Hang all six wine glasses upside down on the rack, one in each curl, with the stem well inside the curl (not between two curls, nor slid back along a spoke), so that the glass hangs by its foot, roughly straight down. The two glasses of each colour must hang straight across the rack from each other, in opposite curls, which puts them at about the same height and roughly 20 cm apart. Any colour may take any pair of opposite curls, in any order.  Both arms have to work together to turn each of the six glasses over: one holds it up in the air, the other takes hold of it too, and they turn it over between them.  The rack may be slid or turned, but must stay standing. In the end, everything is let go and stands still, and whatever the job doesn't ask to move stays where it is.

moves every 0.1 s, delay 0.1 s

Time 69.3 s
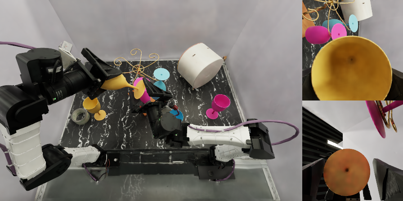C559 R483612334472486595438578494085 L463594329546544577562422507080

R499497499501499502477
R499497498501498501483
R499497498501498501483 L501499501501500499504
R499497498501498501483
R498497498 L501499501500500500490
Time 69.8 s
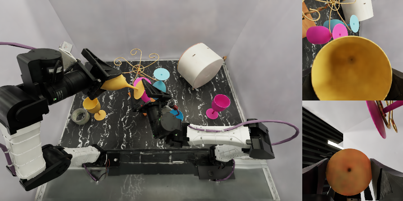C559 R483612334473486595438578494074 L463595329545544577563422508080

R499497498
R500497497501497496490 L503492501502501494490
R501497496502496490490 L505485498505501487504
R506496497503496482490 L507484499506501480500
R510495495503495475490 L511483499507501474490
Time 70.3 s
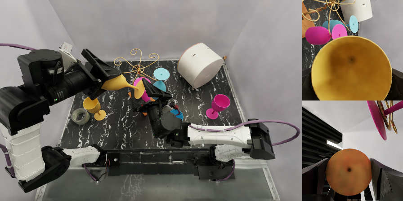C559 R483612334472487595440580494074 L463595329546542578560421508080

R514493496503495470490 L513483500508501470490
R517492497503496468490 L513482502508501468490
R518491497503497467490 L514482502508501467504
R519491497503497468490 L513481501509501467500
R520492498503498468490 L512480502510500467490
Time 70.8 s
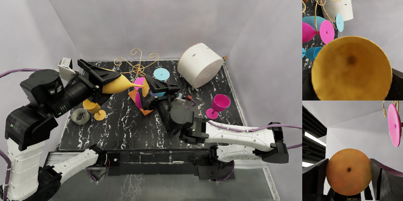C559 R489607334466492594467594496074 L465597328555525580534406506080

R521491498503498469490 L509480504510498467490
R520491498503498469490 L508479503510497467490
R520490498503498469490 L506479503510496467504
R516494498503498468490 L504479502510496467500
R512498499502498467490 L503479502510495466490
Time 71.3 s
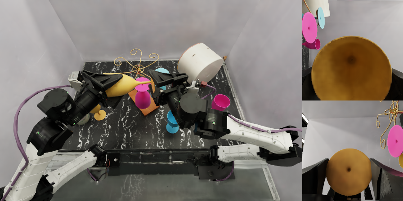C559 R496601334464500593497600499074 L470600328559504581504400503080

R512498499502498467490 L502479502510495466490
R512498500502499467490 L500479502510494465490
R512499500503500468490 L502481503509495466504
R512500500503500468490 L503484504508495466500
R512499500503500468490 L502484503508495466490
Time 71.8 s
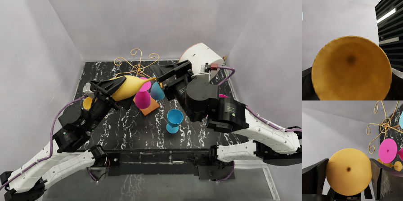C559 R501594334464508593533594504074 L476602328556479580468405498080

R512498500503501468490 L501485502508496465490
R510497498502501470490 L503489502507496468490
R508497497502500474490 L504493501505497472504
R504495498502501482490 L507500502503498481500
R500494497501500490490 L510507503501498490490
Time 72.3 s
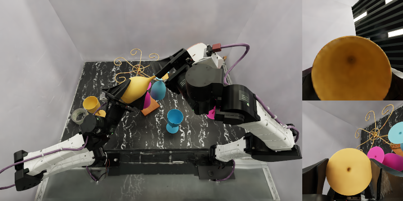C559 R504588334466516593561579509074 L483604329545459579440420494080

R500496498501501496490 L504502503501498495490
R500497499 L500498501501498497490
R499498499 L499498502501499500504
R499498499
R499498499 L501501502500499502490
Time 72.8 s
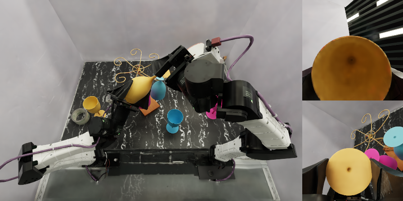C559 R504587334468517593567574510074 L485604329542456579434425493080

R499498499
R499498499
R499498499 L501501502500499501504
R499498499
R498498498 L501501501500500501490
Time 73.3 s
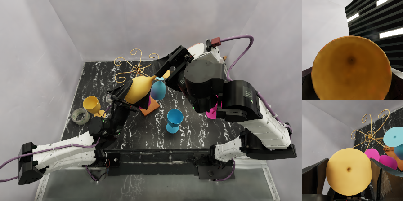C559 R504587334468517593567574510074 L485604329542456579434425493080

R498498499
R498498499
R498499499 L502501500500500501504
R498499500
R498499500 L501500500500500501490
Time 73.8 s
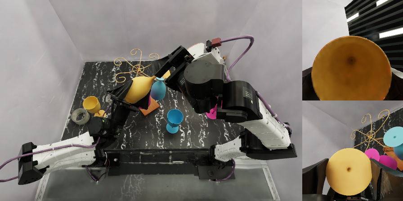C559 R504587334468517593567574509074 L485604329542455579434425493080

R498499500
R500499500 L500500500500500501514
R501500500500500500490 L501501501500500500509
L501501501500500500508
R502499500 L502501500
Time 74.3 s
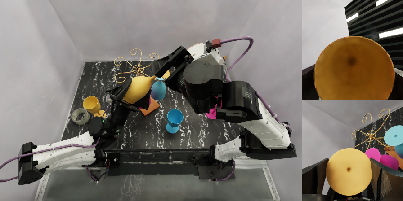C559 R504587334468517593565575509074 L485604329541455579433426493088

R502500501 L497508498499501501500
R503499501501500497490 L493515497499503502500
R503500501501499497490 L484527496498503503500
R503499501501500497490 L477538495498504503500
R505499501502500497490 L470537492500503501500
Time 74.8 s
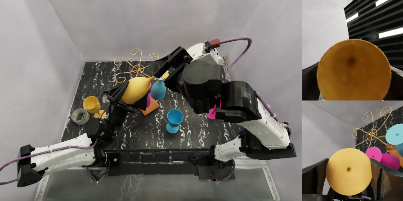C559 R503587333467517593565576509074 L481606329541455580434425492088

R506499502 L469530490503503499500
R510497504502502496490 L474517484511501496500
R514495505503502495490 L479505479518499494500
R528491509505504490490 L493503472520501494500
R540484514507505487490 L499500464522502495500
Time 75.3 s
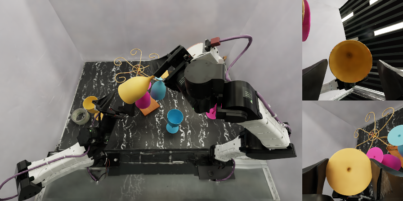C559 R503586334466516593565575511074 L469614325537448577432428484088

R551483516509504480490 L513501461515506498500
R555485513510501473490 L523502461509508500500
R552496510509498465490 L531502471498506502500
R547503508508495459490 L536507484488502505500
R538512510506493456490 L546509498476497506500
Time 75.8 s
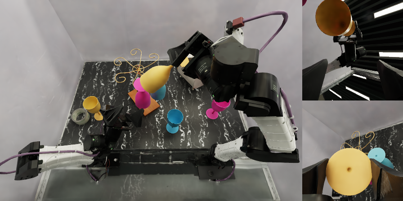C559 R520579340474512596581557515074 L480617312547441566432428485088

R532517512504492455490 L552506506469492506500
R524520517503491456490 L556508514464486504500
R518521522502490458490 L557514519462482504500
R507523536501491462490 L547514519468480501500
R498525547500493466490 L539512517474481499500
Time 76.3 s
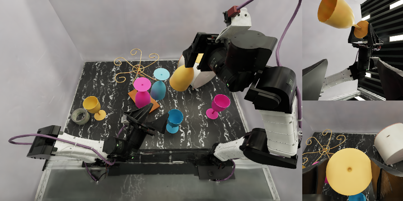C559 R532582347477517596597514521074 L504617311545471584438422506088

R486529562500494471490 L524506512483486497500
R477529572501495477490 L517504506489492498500
R471529578503495482490 L508504502493496499500
R467529580505495486490 L503503500496498499500
R463528578506493489490 L502504499
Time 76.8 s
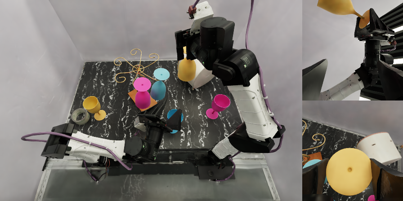C559 R529595371481527594596483524074 L513617315532486594435425511088

R461525577508493492490 L502505498
R457523574510492496490 L502505497
R454522571511491500490 L502504497
R448520562510490506490 L503504497
R444518554509490511490 L502503499
